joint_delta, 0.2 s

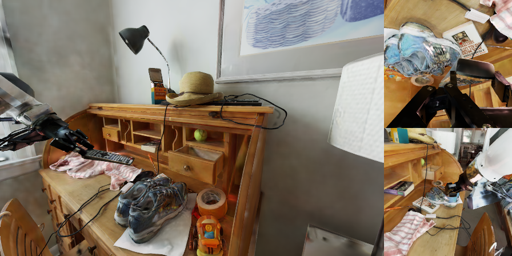R joints 26 -15 -8 -156 -78 142 124, 460 62 241, 55 -42 -72, 65 76 6, 50. Camera 316 -596 438, 77 60 -19, 62 -79 1

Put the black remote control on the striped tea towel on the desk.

R530532549505498444576462
